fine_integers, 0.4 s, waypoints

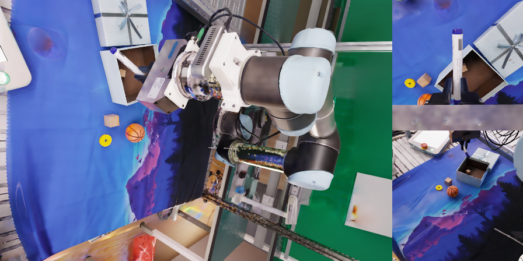R 663 -109 159, 0 0 -100, -39 -92 0, 14. Camera 991 -52 579, -81 11 -58, -59 -17 79
66330,-10890,15939,30773,-6209,-53,1364

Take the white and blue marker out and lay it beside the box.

73848,-8411,8372,27427,-15271,-66,0
